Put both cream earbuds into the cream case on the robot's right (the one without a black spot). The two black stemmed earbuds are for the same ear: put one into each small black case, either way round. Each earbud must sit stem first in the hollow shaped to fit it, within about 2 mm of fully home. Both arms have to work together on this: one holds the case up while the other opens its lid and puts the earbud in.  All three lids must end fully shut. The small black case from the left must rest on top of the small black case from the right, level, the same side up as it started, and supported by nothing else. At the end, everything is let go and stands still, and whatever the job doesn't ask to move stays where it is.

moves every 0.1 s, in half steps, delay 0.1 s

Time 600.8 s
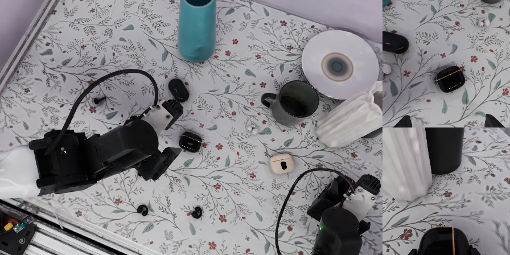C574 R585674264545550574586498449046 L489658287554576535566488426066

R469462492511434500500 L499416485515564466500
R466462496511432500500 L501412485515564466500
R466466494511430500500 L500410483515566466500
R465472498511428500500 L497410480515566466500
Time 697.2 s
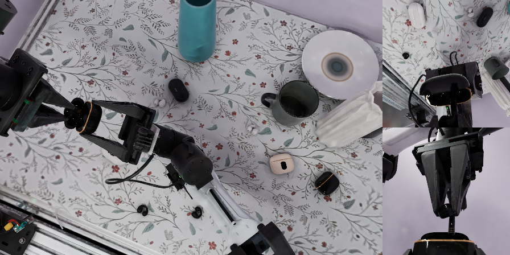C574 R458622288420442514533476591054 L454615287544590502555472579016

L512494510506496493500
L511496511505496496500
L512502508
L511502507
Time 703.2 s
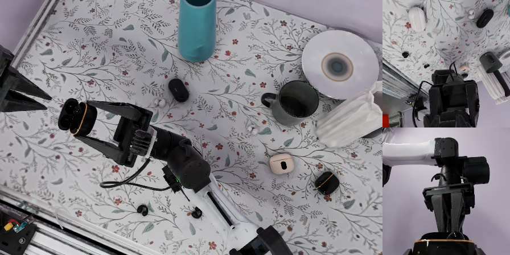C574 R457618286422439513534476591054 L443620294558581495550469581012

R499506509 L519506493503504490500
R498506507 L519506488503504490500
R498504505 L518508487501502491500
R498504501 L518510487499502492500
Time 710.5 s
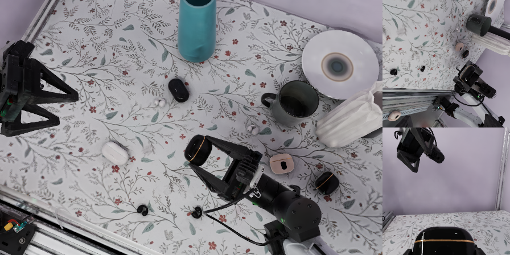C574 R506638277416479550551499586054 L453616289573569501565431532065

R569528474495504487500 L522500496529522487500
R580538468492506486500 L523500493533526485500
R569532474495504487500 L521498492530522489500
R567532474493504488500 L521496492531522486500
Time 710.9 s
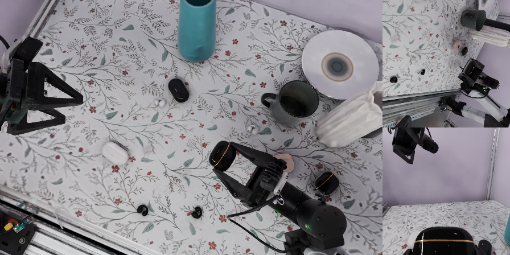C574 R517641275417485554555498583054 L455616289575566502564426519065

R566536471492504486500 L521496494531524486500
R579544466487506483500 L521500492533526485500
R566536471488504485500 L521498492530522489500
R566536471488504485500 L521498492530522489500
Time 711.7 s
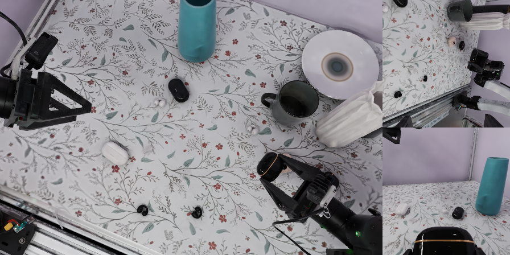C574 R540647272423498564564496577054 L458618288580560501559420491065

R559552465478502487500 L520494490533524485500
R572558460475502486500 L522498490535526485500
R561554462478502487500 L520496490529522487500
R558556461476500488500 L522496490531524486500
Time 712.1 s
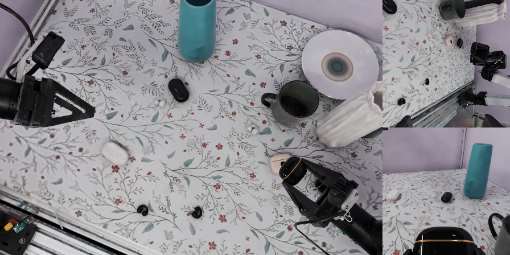C574 R552651270427507568568496573054 L460618288583556499555420477065

R555560458474500488500 L522496490533524485500
R567564456472502489500 L521500488535526485500
R555552460477500491500 L519498488529522487500
R552548461477498491500 L519494488531522486500
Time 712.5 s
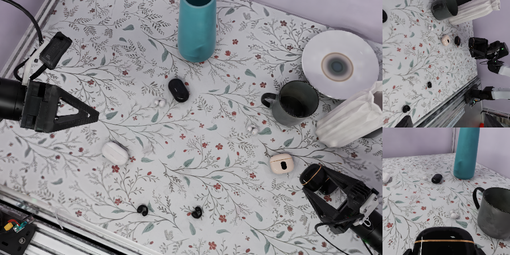C574 R565657267433520572573497569054 L462619288585553497549421463065

R552544463479498491500 L521494488533524485500
R564544461479500491500 L521498488535526485500
R552538463483498494500 L519498488529522487500
R549540460481498494500 L519498488529524487500
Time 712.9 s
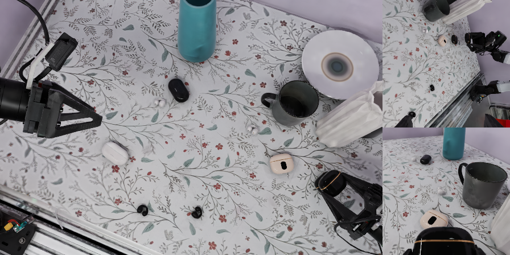C574 R575662265438529573575496566054 L463619287586551496542424451065

R548540458481496494500 L521500488531524486500
R558544456479500495500 L521504488531526486500
R546542459480500499500 L519508488527524488500
R524544463480498503500 L524506489531528486500
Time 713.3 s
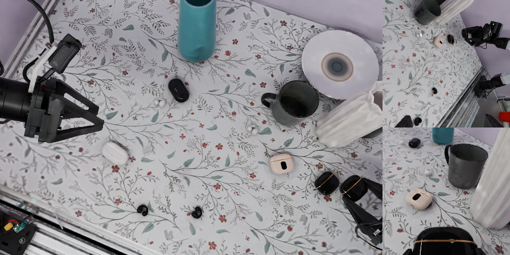C574 R589664262444538574578492563054 L465619286588547493533429438065

R506544466481496507500 L527510488539532485500
R498534473484496508500 L531512486545538483500
R496526478488496509500 L531514486549540482500
R493520481491498510500 L531512486550542479500
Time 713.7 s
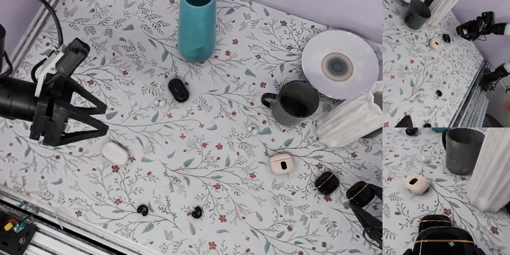C574 R590667260444542571577494564054 L467619286589544489522437426065

R492518484492498512500 L530510484550542479500
R492518486492498512500 L532510482550542479500
R492518486492498512500 L531510480550544479500
R491514488493498511500 L529508480552544478500
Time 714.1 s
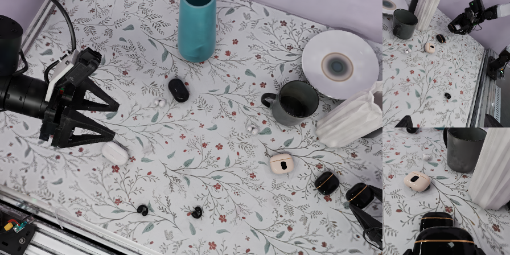C574 R590668259444543570577495564054 L471621285589541481503453412065

R493504492497498510500 L530506482552544478500
R492498497500498506500 L528498483552542478500
R495496498 L528490483551540476500
R495496498 L523488483543534479500
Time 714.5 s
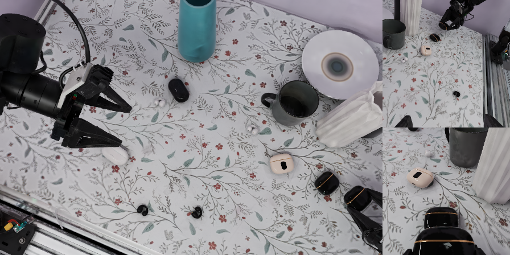C574 R590670258443544569577499564054 L474624285588540473484471405065

R496498500 L520492480538532481500
L521496481536532482500
L518496480533530485500
L514496482524522489500
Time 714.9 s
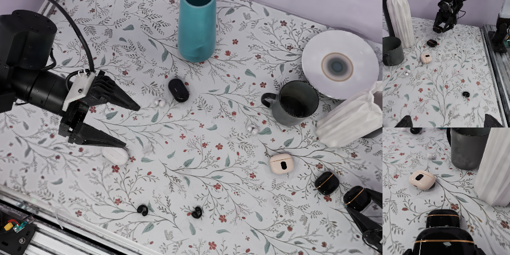C574 R589669258442543569576500565054 L477624284587539469470490405065

L508494482514516492500
L506494483506510493500
L504494483502508495500
L505494485501508497500
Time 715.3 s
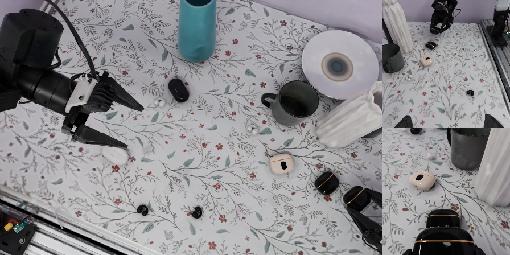C574 R589669258441542569576500565054 L478624284586539467465498406065

L505494485501506497500
L506496487501506497500
L503498490
L501498497
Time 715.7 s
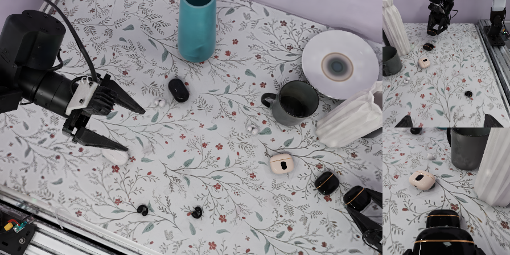C574 R589669258442542569576500565054 L478624282585538465462499407065

hold
hold
hold
R482510515
R468516529
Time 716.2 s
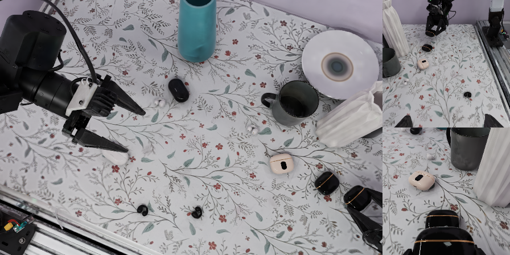C574 R589669258442542569576499565054 L478624282585538464462499408065

R463520538
R468522540
R484518538499506496500
R493516533499508496500
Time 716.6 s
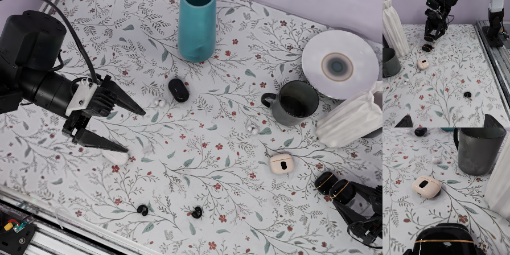C574 R583672262439541568574501567054 L478624282585538464462499408065

R494514528499506496500
R496512523499506496500
R495512521499506496500
R496512519499506496500
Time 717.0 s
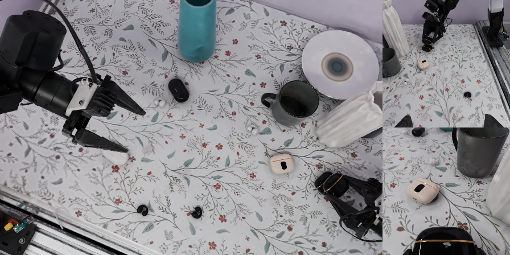C574 R581674266439541568575501567054 L478624282585538464462499408065

R499516515498506494500
R502520510498506494500
R505516507498506494500
R504512505499504496500
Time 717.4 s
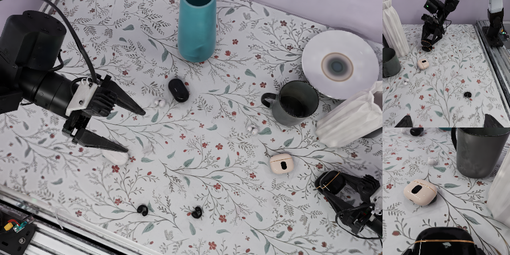C574 R580676267439541568575501566054 L478624282585538464462499408065

R504506505499504496500
R504504505500504496500
R504504505499504496500
R504504505499504496500
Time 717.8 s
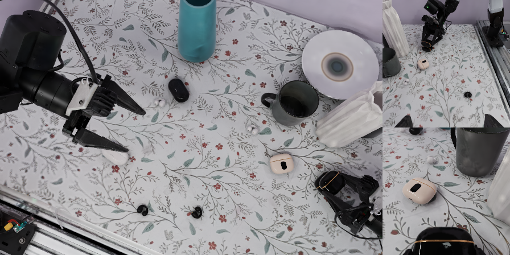C574 R580676267440541569575501566054 L478624282585538464462499408065

R504504505
R501504504
hold
hold
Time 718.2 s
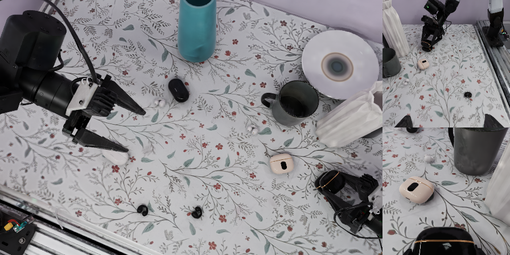C574 R580676268441542569576500565054 L478624282585538464462499408065

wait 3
R499502498
R498504501
R497506499
R496508500
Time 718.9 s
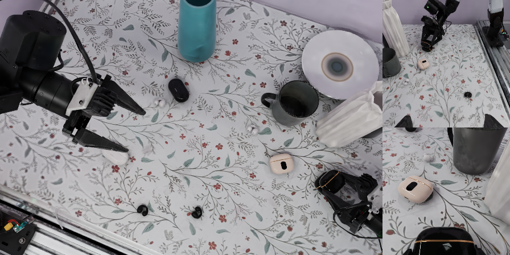C574 R580677268442542569576500564054 L478624282585538464462499408065

R496506500
R496506501
R499504503
hold
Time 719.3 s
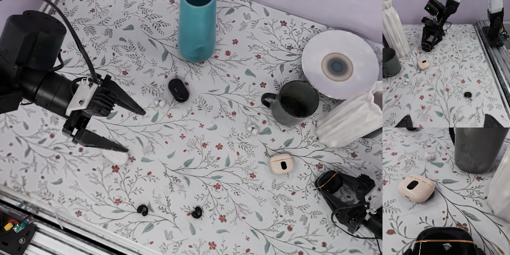C574 R580678268441542569576500565054 L478624282585538464462499408065

hold
hold
R499504498500498500523
R499504498500498500523
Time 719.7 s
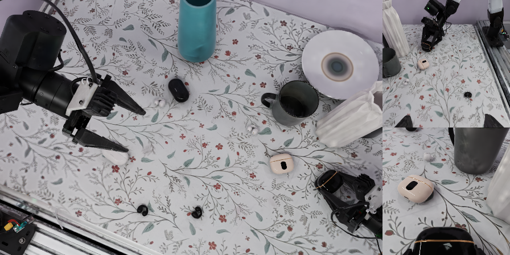C574 R580678268441542569576500565057 L478624282585538464462499408065

R499502498500498500516
hold
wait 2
R505480496
R507464491
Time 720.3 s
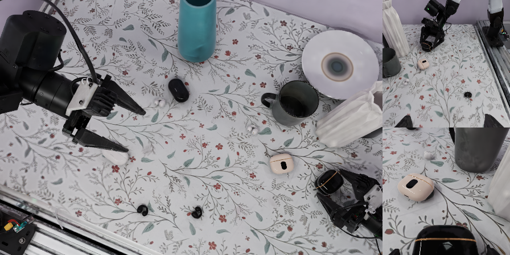C574 R580679268441542569576501565075 L478624282585538464462499408065

R513448489
R515428490
R529404480507500497500
R535390469506498500500
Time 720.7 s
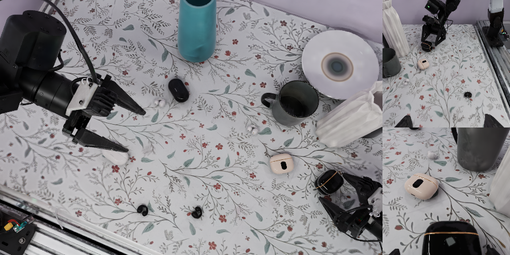C574 R580675265441544568576502565075 L478624282585538464462499408065

R541388457
R540396448
R520434456500494504500
R500462466498494507500
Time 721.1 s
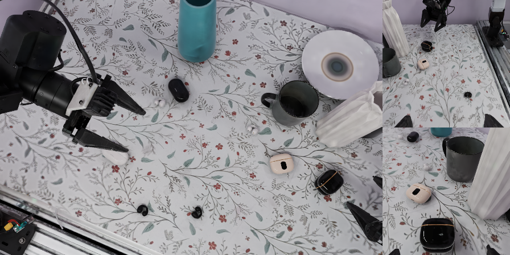C574 R589660261444543570577498563075 L478624282585538464462499408065

R488480479498494507500
R488480490502496506500
R494476496505496502500
R495474498507498502500
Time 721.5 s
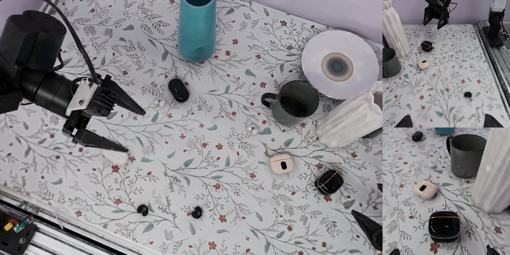C574 R589660258442544568577502564075 L478624282585538464462499408065

R497476499507498502500
R499480503506498500500
R501490502
R501496504
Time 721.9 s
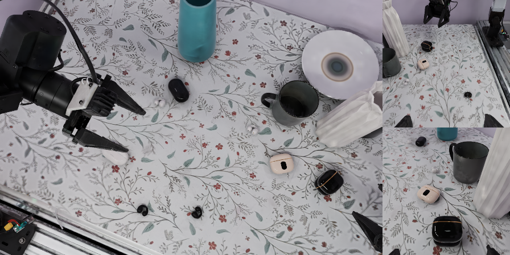C574 R588657257441542569576501565075 L478624282585538464462499408065

R503498503
R503500503
hold
hold
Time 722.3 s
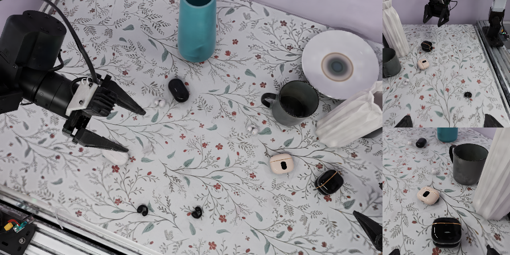C574 R588656258441542569576500566075 L478624282585538464462499408065

R500504500
R500504500
R500504500
R502504499
R502504499
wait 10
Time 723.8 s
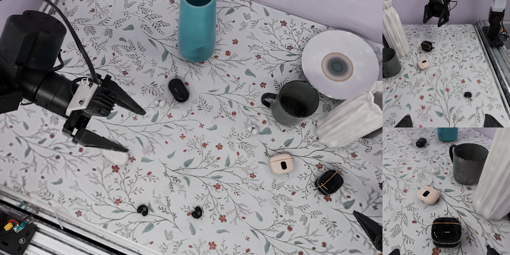C574 R588657258440542568575500566075 L478624282585538464462499408065

done
